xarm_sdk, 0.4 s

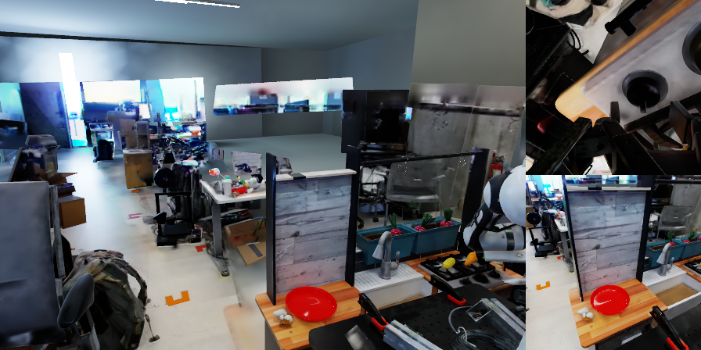R 514 -635 20, 17 -38 -91, 66 72 -18, 51. Camera -240 619 691, 92 -30 -24, -31 -95 0
arm.set_servo_cartesian([513.5, -635.1, 19.8, -168.5, 22.1, 141.9])
arm.set_gripper_position(498)

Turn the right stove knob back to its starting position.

arm.set_servo_cartesian([512.7, -635.3, 17.0, -168.2, 22.0, 142.1])
arm.set_gripper_position(499)
